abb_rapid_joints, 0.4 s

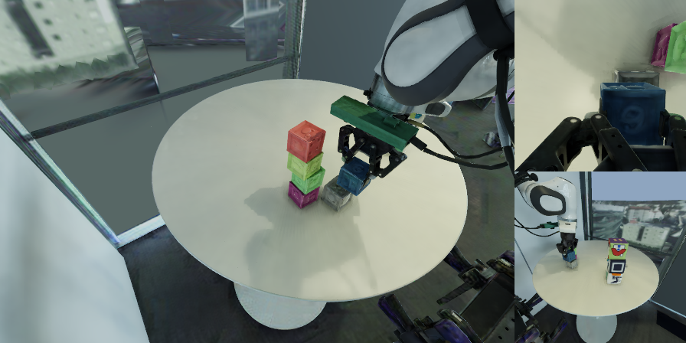R joints 1 10 2 -135 18 142 74, 502 52 107, -3 19 -98, 99 14 0, 49. Camera 294 433 518, 59 -35 -72, -53 -85 -2
MoveAbsJ [1.1,9.8,2.0,-135.1,18.1,142.1,74.3], vmax, fine, tool0;
g_MoveTo 48.7;

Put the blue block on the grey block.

MoveAbsJ [1.2,11.1,2.0,-133.3,19.2,141.7,74.0], vmax, fine, tool0;
g_MoveTo 8.1;
